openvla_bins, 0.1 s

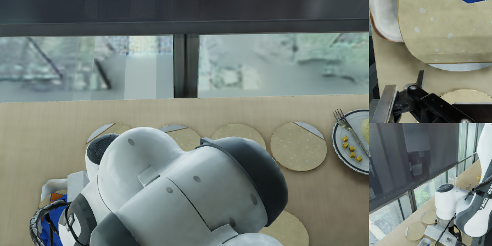R -121 228 1279, 2 54 84, -11 -83 54, 89. Camera 1211, 0 -53 -85

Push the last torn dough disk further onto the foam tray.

128 128 128 128 128 128 254
